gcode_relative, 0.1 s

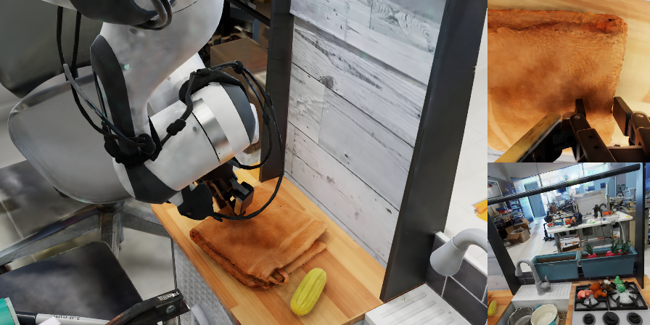R 556 416 37, 32 10 -94, -29 96 0, 35. Camera 186 -313 706, 39 72 -58, 88 -48 0

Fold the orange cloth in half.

G91 G1 X0.5 Y0.0 Z-1.1 A0.0 B0.0 C0.0 S31.7
